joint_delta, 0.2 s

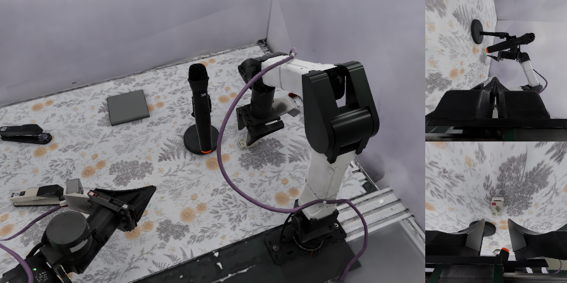R joints 0 102 71 -59 3 91, 318 -281 53, 1 -6 -100, -100 2 -1, 57. L joints -59 51 16 22 -16 -94, 179 27 170, 72 -66 -22, 16 -15 98, 0. Camera -124 -19 729, 55 -19 -82, -34 -94 -1

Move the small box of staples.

R495501505487498502499
